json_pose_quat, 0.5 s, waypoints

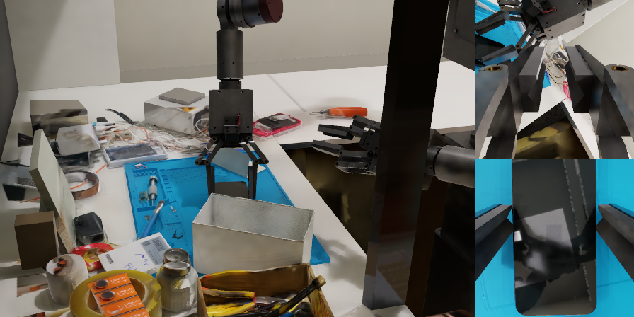R 485 -55 23, 8 38 -92, 98 -19 1, 64. L 351 55 173, 45 -88 -14, -48 -38 79, 17. Camera 717 917 561, -22 -88 -42, -97 24 0
{"right": {"position": [0.485, -0.055, 0.023], "rotation": [0.124, -0.757, -0.623, -0.155], "gripper": 0.064}, "left": {"position": [0.351, 0.055, 0.173], "rotation": [0.554, 0.754, -0.064, 0.348], "gripper": 0.017}}

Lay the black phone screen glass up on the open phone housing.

{"right": {"position": [0.485, -0.055, 0.018], "rotation": [0.125, -0.756, -0.624, -0.153], "gripper": 0.054}, "left": {"rotation": [0.552, 0.754, -0.067, 0.350], "gripper": 0.018}}
